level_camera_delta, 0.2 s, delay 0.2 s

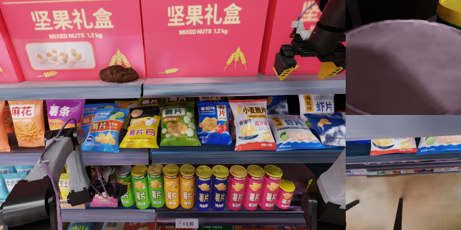R 340 109 498, 3 88 47, 100 0 -6, 93. L -249 615 683, 77 20 61, 63 -1 -78, 93. Camera 427, -1 40 92, 100 3 0

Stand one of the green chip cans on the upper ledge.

L500500500500500500494
